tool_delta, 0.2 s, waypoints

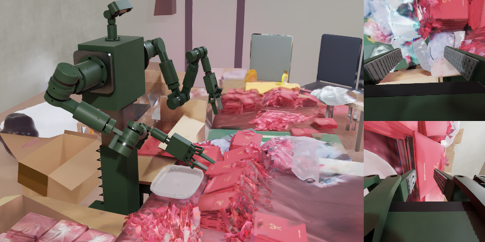R 127 838 1702, 85 42 -31, 39 -91 -16, 40. L 204 738 2167, 27 96 -11, -35 -1 -94, 85. Camera 918, 0 34 94, 100 0 0

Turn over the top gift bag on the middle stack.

R500508493494500499501
